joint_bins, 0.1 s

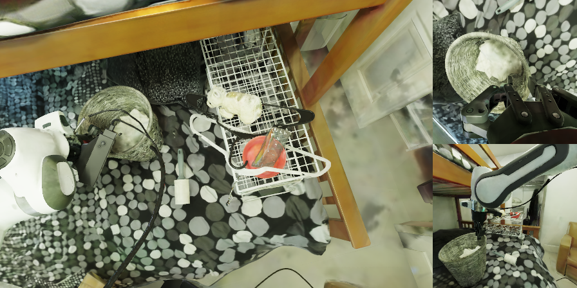R joints 20 16 20 -102 -14 131 -50, 560 415 335, 25 8 -97, -96 -10 -25, 35. Camera 587 14 1070, 22 13 -97, 51 -86 1

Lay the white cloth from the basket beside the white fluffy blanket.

131 140 129 142 121 126 111 98
